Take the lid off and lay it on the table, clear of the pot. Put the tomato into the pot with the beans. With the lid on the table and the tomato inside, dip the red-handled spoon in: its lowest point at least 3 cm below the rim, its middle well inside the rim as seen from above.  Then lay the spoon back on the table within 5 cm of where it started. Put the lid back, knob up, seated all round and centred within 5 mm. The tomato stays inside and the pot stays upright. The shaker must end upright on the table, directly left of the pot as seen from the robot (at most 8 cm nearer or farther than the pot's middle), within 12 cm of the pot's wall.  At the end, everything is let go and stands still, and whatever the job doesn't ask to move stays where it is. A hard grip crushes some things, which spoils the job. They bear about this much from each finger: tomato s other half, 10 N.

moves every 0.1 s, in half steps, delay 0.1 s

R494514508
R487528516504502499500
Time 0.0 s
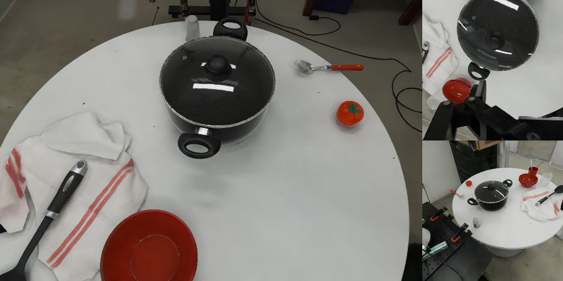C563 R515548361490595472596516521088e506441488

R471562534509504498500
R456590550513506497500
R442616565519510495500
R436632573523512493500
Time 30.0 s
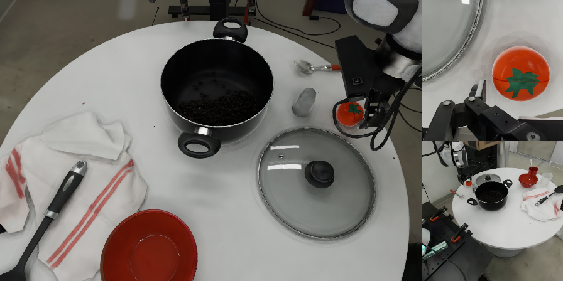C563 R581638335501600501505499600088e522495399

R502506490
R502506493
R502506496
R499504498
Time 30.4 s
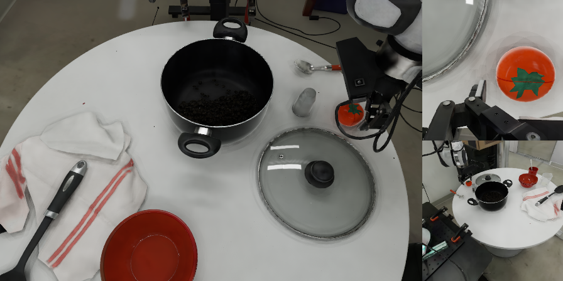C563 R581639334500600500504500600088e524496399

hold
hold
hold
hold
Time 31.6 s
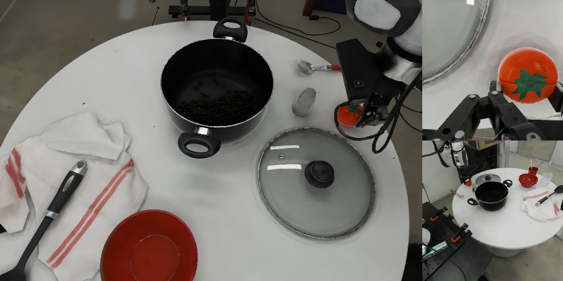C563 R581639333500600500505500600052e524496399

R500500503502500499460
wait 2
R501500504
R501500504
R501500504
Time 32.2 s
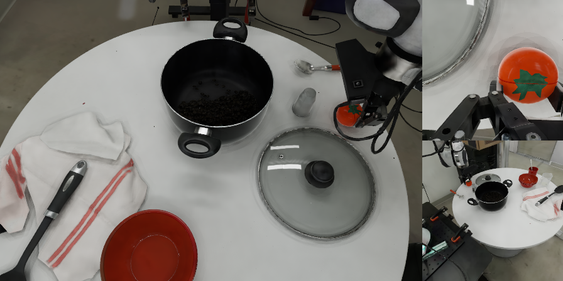C563 R581639333500600500505500600052e523497399

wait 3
R500482503
R498462501
R488420502
R474382503
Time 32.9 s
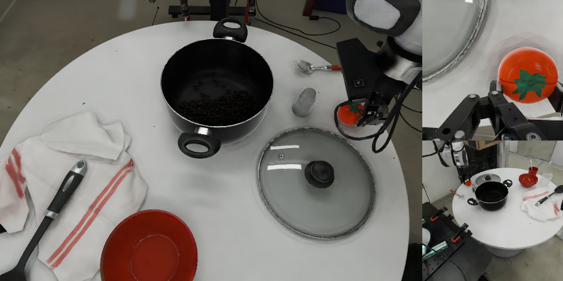C563 R582638333501600500505500600052e522495399

R440352509
R408336518502496506490
R371350527501496507490
R347368535501494507490
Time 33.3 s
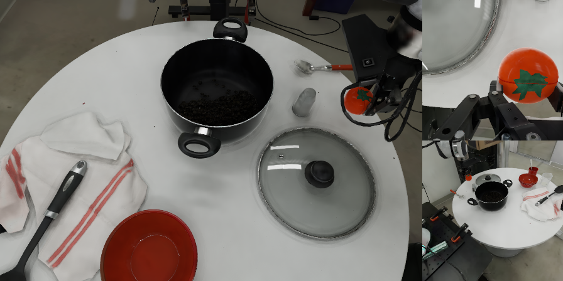C563 R577621331503600500504500600052e516484403

R327398543502494506490
R321420546501494504490
R319440545501494504490
R323450542
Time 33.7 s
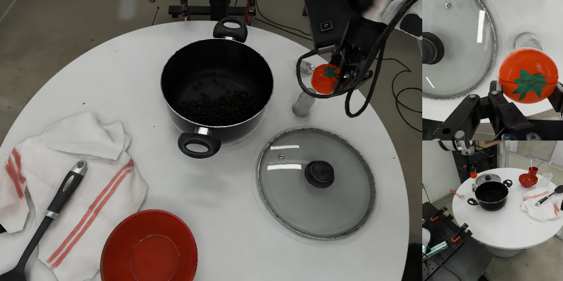C563 R553608334501600501502499600052e504469411

R329464536497496500490
R335474531496496498490
R340496527496494498490
R343514525494496500490
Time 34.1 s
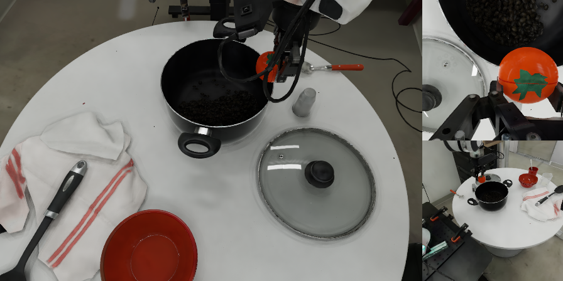C563 R525605339500600502500498600052e494463418

R365552517494496500490
R383582513494498500490
R426612502494496502490
R462634492
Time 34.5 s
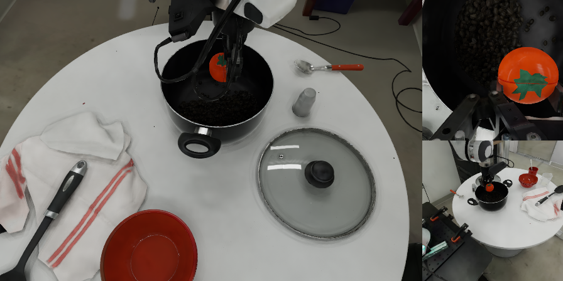C563 R504613344500600502499498600052e486464419

R489628483
R502614475
R503582466
R500556463494502502490
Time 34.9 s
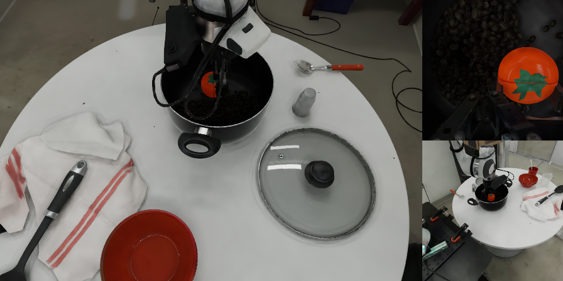C563 R501631347501600503497497600052e484474411

R496528464493502504490
R493512467494502505490
R491504471494502505490
R492500472494502505490
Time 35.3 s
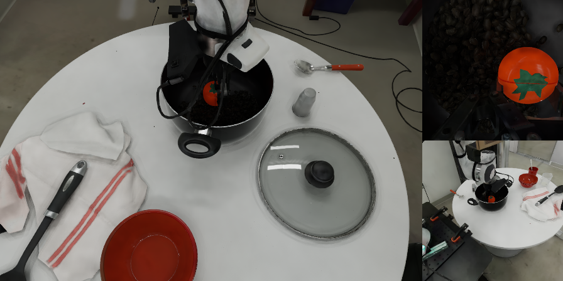C563 R502636346502600503497497600052e484479407

R492500475494502505490
R493500477494502505490
R495502481495502504490
R498502488
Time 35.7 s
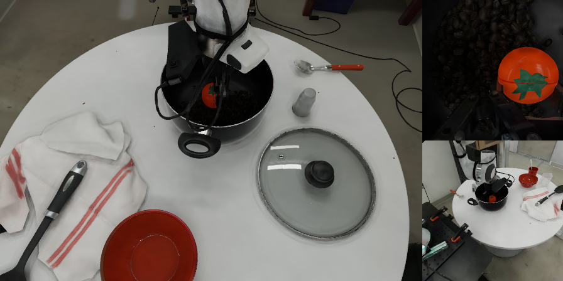C563 R501636344501600501497499600052e484479407

R499502493
hold
hold
hold
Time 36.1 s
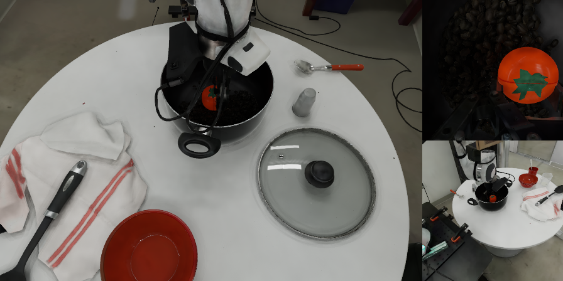C563 R501636342500600500498500600052e485479406

hold
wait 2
R500500503500500500514
R500500503500500500514
R500500503500500500514
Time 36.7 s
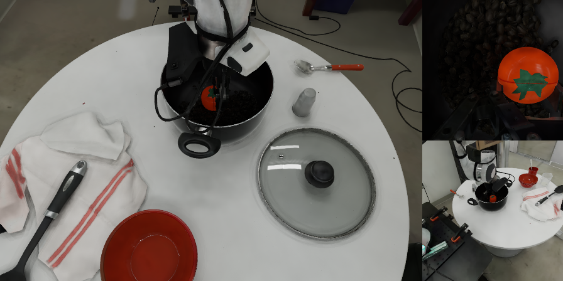C563 R501636342500600500498500600055e485479406

R500500503500500500508
hold
hold
hold
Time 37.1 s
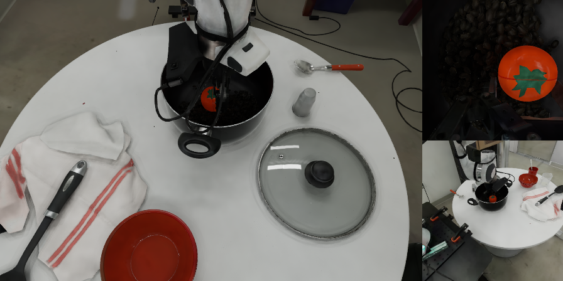C563 R501636342500600500498500600066e485479407

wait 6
R500478500
R500460500
R503414500
R508372504
R532342520504500499500
R552328537507498499500
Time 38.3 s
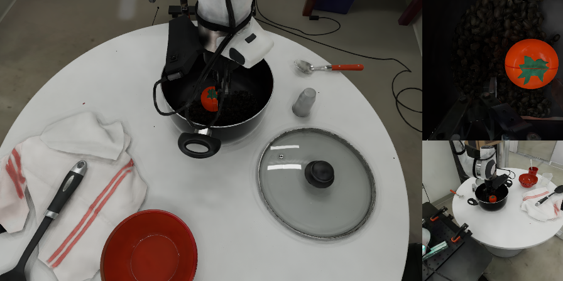C563 R502628340501600497499503600066e485474410

R593354561510496497500
R621386576512496495500
R643436586514494491500
R651474587514496488500
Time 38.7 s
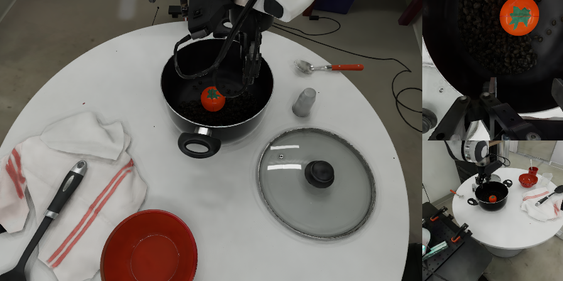C563 R517609344504600499498501600066e489462420

R655508581515498487500
R657526575516500484500
R659542565514500483500
R664554555512500480500
